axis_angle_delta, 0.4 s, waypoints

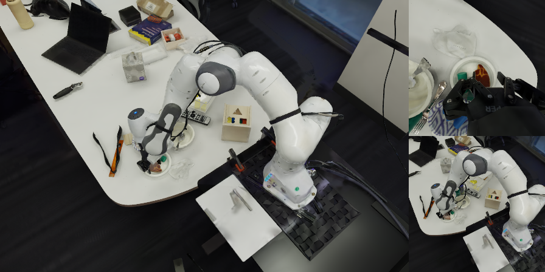R 424 381 43, -21 4 -98, -26 96 9, 66. Camera -230 566 1274, 44 -33 -83, -59 -80 0

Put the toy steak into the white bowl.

position: 0.2 -0.8 1.0; rotation: 0.44 -0.26 -0.86 4.2; gripper: 6.5
